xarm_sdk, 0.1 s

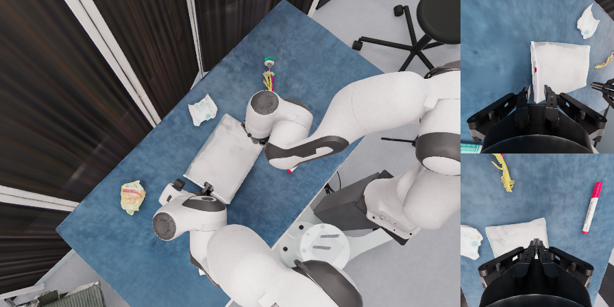R 466 -89 83, 0 0 -100, -100 -2 0, 1. L 462 167 80, 5 -42 -91, 12 -90 42, 33. Camera 303 217 1210, 17 -18 -97, -74 -67 0
right.set_servo_cartesian([466.2, -88.7, 82.9, 179.9, 0.1, -88.6])
right.set_gripper_position(13)
left.set_servo_cartesian([462.1, 166.8, 79.7, 155.2, 0.0, 7.5])
left.set_gripper_position(330)

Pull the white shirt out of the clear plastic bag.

right.set_servo_cartesian([468.2, -87.3, 79.7, 179.9, 0.1, -88.7])
right.set_gripper_position(1)
left.set_servo_cartesian([463.3, 165.0, 76.6, 155.2, 0.2, 7.9])
